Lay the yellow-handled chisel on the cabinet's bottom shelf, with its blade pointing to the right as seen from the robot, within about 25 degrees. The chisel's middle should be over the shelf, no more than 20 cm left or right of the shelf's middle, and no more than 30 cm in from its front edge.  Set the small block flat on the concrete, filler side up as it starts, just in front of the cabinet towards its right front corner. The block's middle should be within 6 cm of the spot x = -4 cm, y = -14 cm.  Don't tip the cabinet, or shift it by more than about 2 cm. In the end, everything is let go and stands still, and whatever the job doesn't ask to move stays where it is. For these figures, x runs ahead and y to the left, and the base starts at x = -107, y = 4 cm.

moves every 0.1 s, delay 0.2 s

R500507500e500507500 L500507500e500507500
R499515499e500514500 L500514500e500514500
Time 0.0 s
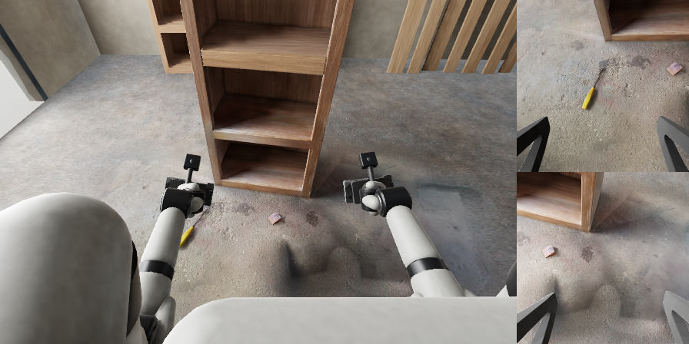C546 R579653384511565575598481502089e570602266 L443654382491566574598518496089e451602265

R499521499e500520500 L500520500e500519500
R499522500e499521500 L500522500e500521500
R499522500e499522500 L500522500e500522500
R498523500e499522500 L500522500e500522500
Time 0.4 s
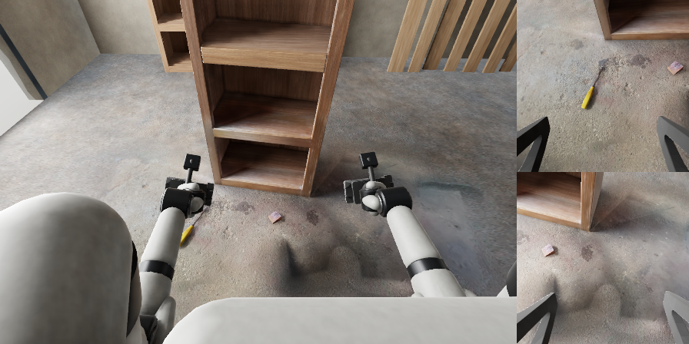C546 R579653384511565575598481502089e570601266 L443654382491566574598518496089e451601265

R498523499e499522500 L501522500e500522500
R498523499e499522500 L500522500e500522500
R498523500e499522500 L500523500e500522500
R499523500e499522500 L500523500e500522500
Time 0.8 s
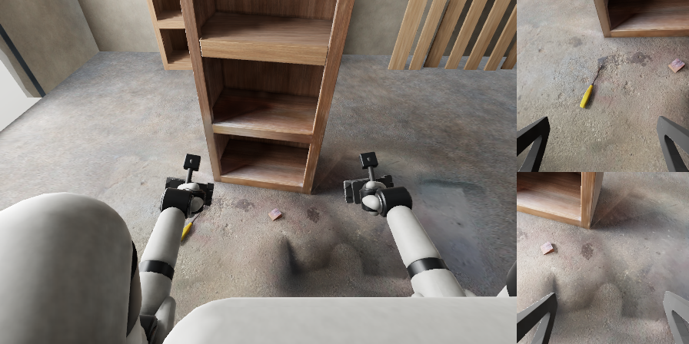C546 R579653384511565575598481502089e570601266 L443654382491566574598518496089e451601265

R498522500e499522500 L500522500e500522500
R498522500e500522500 L500521500e500522500
R498523500e500522500 L500522500e500522500
R499523499e499522500 L500522500e500522500
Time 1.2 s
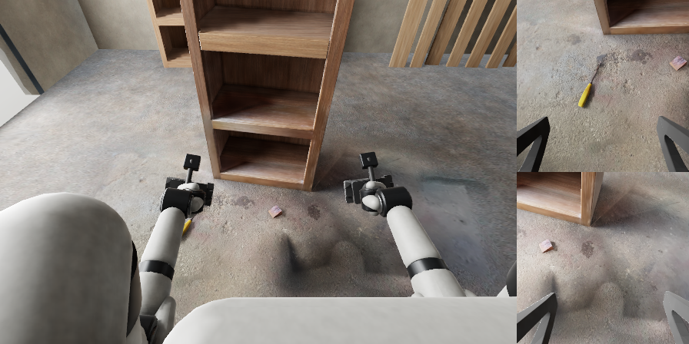C546 R579653384511565575598481502089e570601266 L443654382491566574598518496089e451601265

R499523499e499522500 L500523500e500522500
R498523500e499522500 L500523500e500522500
R498523500e499522500 L500522500e500522500
R498523499e499522500 L501522500e500522500
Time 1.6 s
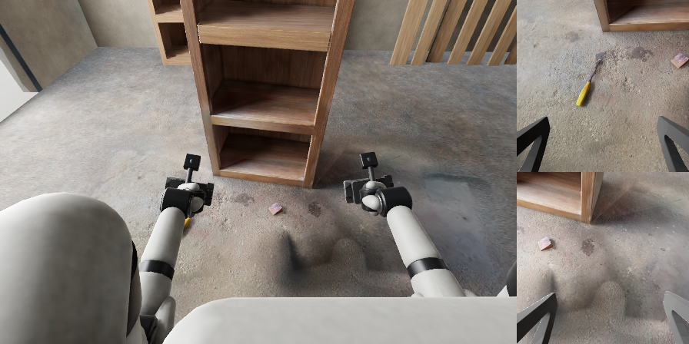C546 R579653384511565575598481502089e570601266 L443654382491566574598518496089e451601265

R499523499e499522500 L500523500e500522500
R498516500e499516500 L500517500e500516500
R498510500e499510500 L500510500e500510500
R498506500e500506500 L500506500e500506500
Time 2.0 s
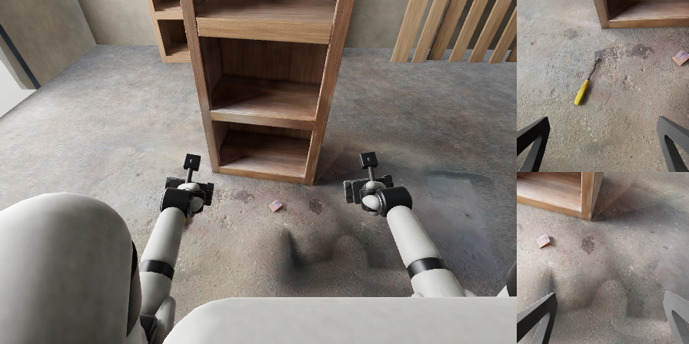C546 R579653384511565575598481502089e570600266 L443654382491566574598518496089e451600265

R499506500e500505500 L501504500e500505500
R499506499e500506500 L501504500e499506500
R498505500e500507499 L501505500e499507500
R498504500e499507500 L500506500e500506500
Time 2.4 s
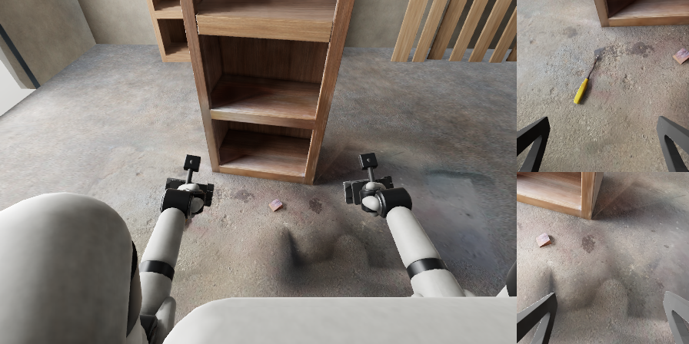C546 R579654384511565575598481502089e570601266 L443654382491566574598518496089e451601265

R498505500e499506500 L500505500e500505500
R499505500e500506500 L500505500e500505500
R499505499e500506500 L501505500e499506500
R499506499e500506500 L500505500e499506500
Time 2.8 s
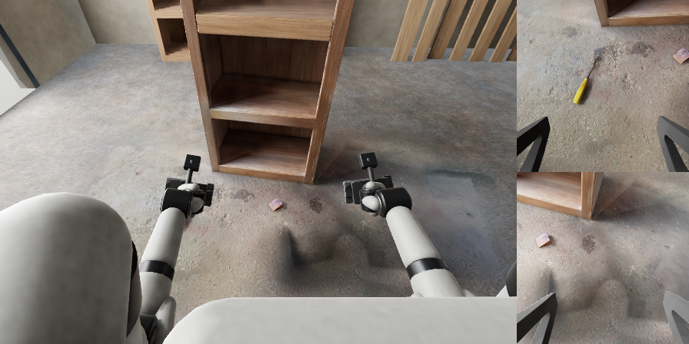C546 R579653384511565576598481502089e570601266 L443654382491566574598518496089e451601265

R499504500e500505500 L500504500e500505500
R499504500e500505500 L500504500e500505500
R499505499e500506500 L501505500e499506500
R499505499e500507500 L501505500e499507500
R498505500e500507500 L500505500e500506500
